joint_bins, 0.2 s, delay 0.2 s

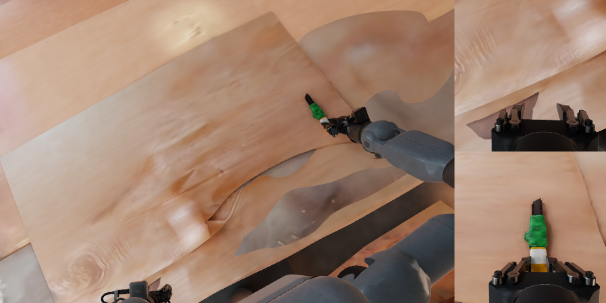R joints 40 4 -120 84 93 -7 -3, 450 -567 21, 56 2 -83, 4 -100 0, 25. L joints 131 47 -40 -139 -119 -8 -43, 205 208 72, 21 -8 -97, -35 -94 0, 56. Camera 167 -12 1210, 28 -14 -95, -45 -89 0

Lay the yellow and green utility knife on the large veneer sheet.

135 119 135 133 120 115 128 26 128 128 128 128 128 128 128 161
